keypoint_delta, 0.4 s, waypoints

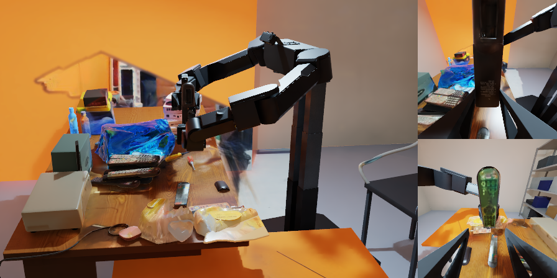R -84 515 1791, 15 -1 -99, -99 0 -15, 65. L -74 569 1678, -15 3 99, 99 2 15, 42. Camera 816, 0 34 94, 100 0 0

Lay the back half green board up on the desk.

R500477497508477505500475501 L509510529483449495516451499
